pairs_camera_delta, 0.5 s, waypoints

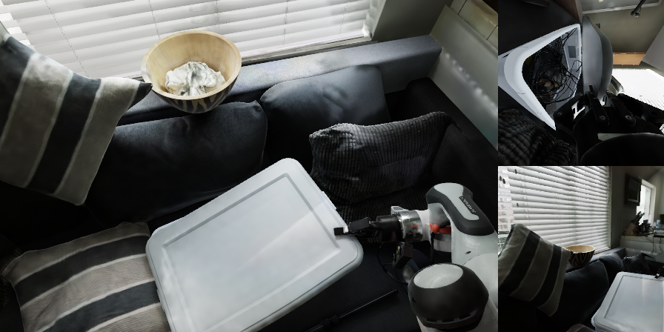R 258 194 949, -98 12 14, -18 -51 -84, 20. Camera 1179, 0 -53 -85

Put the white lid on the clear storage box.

position x=+3 y=-10 z=+5 rotation rx=+3.5 ry=+0.6 rz=+2.2 grip=-16
